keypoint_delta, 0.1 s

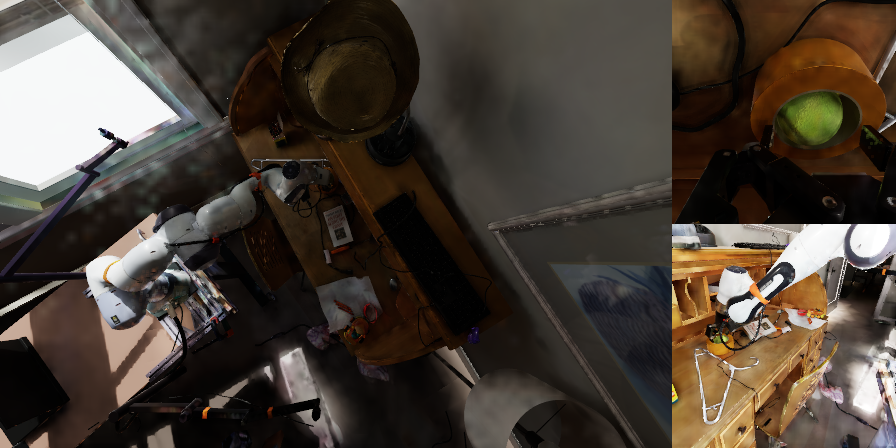R -45 1245 418, 35 91 20, -50 0 87, 76. Camera 1302, 0 99 16, 100 0 0

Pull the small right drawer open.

R473461482498500504502501496
